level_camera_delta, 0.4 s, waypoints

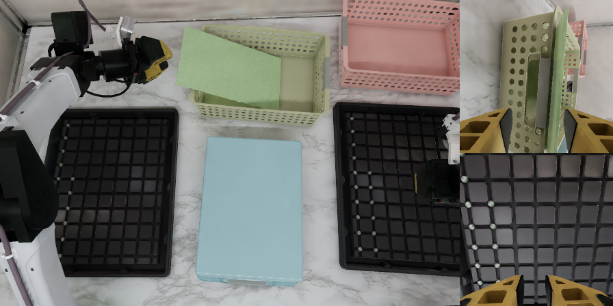R 352 564 126, 0 99 16, 100 0 -4, 18. L -147 595 415, 85 38 37, 41 -91 1, 38. Camera 694, -1 95 32, 100 1 0

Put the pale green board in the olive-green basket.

R500500500500500500501 L475450482503501499508
